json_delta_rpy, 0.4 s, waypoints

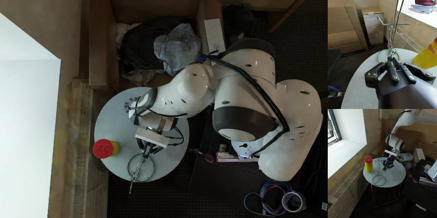R 431 199 25, 5 82 -57, 100 -6 0, 15. Camera 370 111 1011, 4 -15 -99, -96 -29 0

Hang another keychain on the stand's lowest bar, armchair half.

{"arm": {"position": {"x": -0.5, "y": 5.4, "z": -18.3}, "rotation": {"roll": -0.4, "pitch": -0.1, "yaw": -0.3}, "grip": 0.00}}
